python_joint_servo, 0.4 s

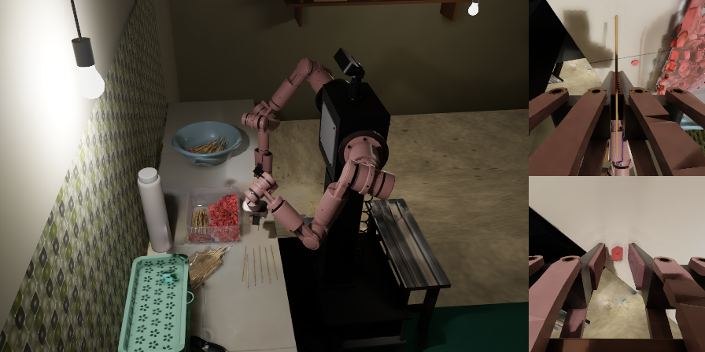R joints -57 84 57 -106 33 120 19, 268 -191 17, 1 0 -100, 67 -75 0, 26. L joints -108 -110 105 -114 -34 112 -129, 313 99 87, -13 -63 -77, 98 -21 0, 2. Camera 444 1559 1282, -8 -82 -56, -99 10 0
right.servo_j([-1.000, 1.466, 1.001, -1.845, 0.577, 2.095, 0.327])
right.gripper.move(0.026)
left.servo_j([-1.884, -1.918, 1.836, -1.994, -0.586, 1.956, -2.257])
left.gripper.move(0.002)

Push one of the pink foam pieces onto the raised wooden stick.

right.servo_j([-1.002, 1.465, 0.996, -1.839, 0.575, 2.087, 0.319])
right.gripper.move(0.027)
left.gripper.move(0.000)
